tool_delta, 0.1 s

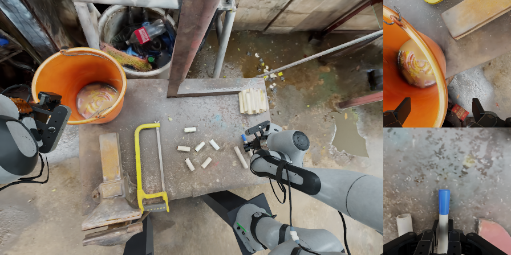R 500 856 36, 0 100 0, 91 0 41, 18. L -295 640 103, 3 99 14, -34 15 -93, 90. Camera 876, 22 97 13, 97 -22 0

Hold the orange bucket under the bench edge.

R500500500500500500482 L501499509501501500500
